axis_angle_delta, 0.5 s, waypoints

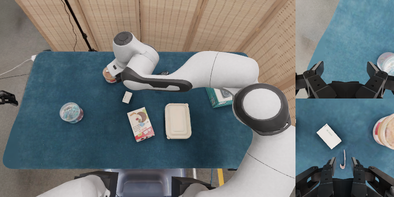R 547 120 92, 1 2 -100, 81 58 2, 32. L 317 624 201, 0 0 -100, 53 -85 0, 85. Camera 146 3 855, 37 2 -93, 7 -100 1

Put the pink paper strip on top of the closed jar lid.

right position: 1.5 -1.5 -0.6; rotation: -0.68 0.64 -0.37 1.3; gripper: 3.2
left position: 0.0 0.0 0.0; rotation: 0.73 -0.61 0.30 0.4
